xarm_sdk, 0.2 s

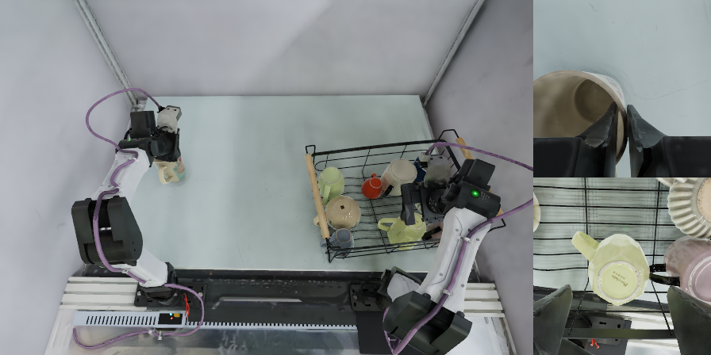R 183 -371 182, 51 7 -86, 16 -99 1, 85. L 404 317 137, 67 -16 -73, -23 -97 1, 7. Camera -174 -3 966, 51 4 -86, 2 -100 -3
right.set_servo_cartesian([183.3, -371.0, 182.5, 179.2, -30.7, 9.9])
right.set_gripper_position(850)
left.set_servo_cartesian([404.2, 316.9, 136.8, 179.5, -43.3, -13.1])
left.set_gripper_position(70)

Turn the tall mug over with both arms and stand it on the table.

right.set_servo_cartesian([183.4, -369.7, 182.1, 179.8, -30.4, 8.9])
left.set_servo_cartesian([417.7, 316.3, 158.6, 182.2, -48.5, -15.6])
left.set_gripper_position(0)
